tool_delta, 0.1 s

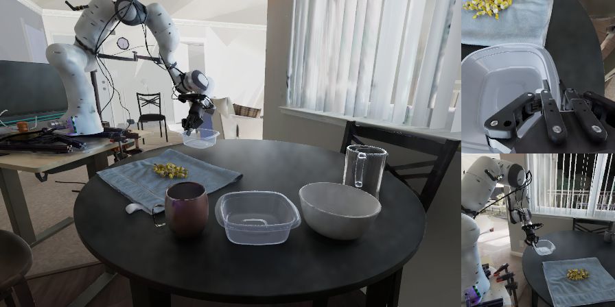R -216 239 1143, -29 71 -64, -85 11 51, 17. Camera 313, 0 29 96, 100 0 0

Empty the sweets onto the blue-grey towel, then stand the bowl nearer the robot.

R480501507501502502483
